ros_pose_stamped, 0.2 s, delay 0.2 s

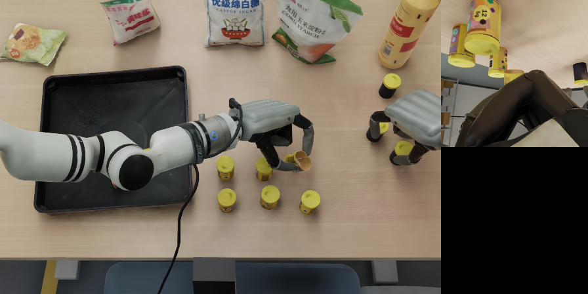R 349 -274 68, -20 39 -90, 81 59 7, 44, tips -21 90 126, -35 126 145, -32 75 86, -48 77 74, -62 75 62. L 316 -119 88, -53 -62 -58, 77 -64 -1, 26, tips 2 95 119, 20 121 143, 21 76 82, 37 80 72, 54 79 61. Camera 6 -17 867, 39 3 -92, 2 -100 -3
right_pose: {position: {x: 0.3486, y: -0.2742, z: 0.0678}, orientation: {x: -0.434, y: -0.873, z: -0.132, w: 0.179}}
right_gripper: {position: 0.0437}
right_thumb: {thumb_x: -0.0214, thumb_y: 0.0903, thumb_z: 0.1258}
right_index: {index_x: -0.0353, index_y: 0.1262, index_z: 0.1446}
right_middle: {middle_x: -0.0320, middle_y: 0.0753, middle_z: 0.0857}
right_ring: {ring_x: -0.0475, ring_y: 0.0773, ring_z: 0.0736}
right_little: {little_x: -0.0624, little_y: 0.0752, little_z: 0.0622}
left_pose: {position: {x: 0.3164, y: -0.1193, z: 0.0877}, orientation: {x: 0.804, y: 0.377, z: -0.418, w: 0.192}}
left_gripper: {position: 0.0257}
left_thumb: {thumb_x: 0.0022, thumb_y: 0.0946, thumb_z: 0.1189}
left_index: {index_x: 0.0198, index_y: 0.1206, index_z: 0.1433}
left_middle: {middle_x: 0.0215, middle_y: 0.0759, middle_z: 0.0816}
left_ring: {ring_x: 0.0374, ring_y: 0.0804, ring_z: 0.0720}
left_little: {little_x: 0.0536, little_y: 0.0795, little_z: 0.0607}

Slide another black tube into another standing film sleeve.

right_pose: {position: {x: 0.3516, y: -0.2946, z: 0.0684}, orientation: {x: -0.506, y: -0.833, z: -0.143, w: 0.170}}
right_gripper: {position: 0.0508}
right_thumb: {thumb_x: -0.0212, thumb_y: 0.0907, thumb_z: 0.1254}
right_index: {index_x: -0.0353, index_y: 0.1257, index_z: 0.1446}
left_pose: {position: {x: 0.3127, y: -0.1363, z: 0.0734}, orientation: {x: 0.803, y: 0.375, z: -0.419, w: 0.195}}
left_gripper: {position: 0.0246}
left_ring: {ring_x: 0.0375, ring_y: 0.0804, ring_z: 0.0721}
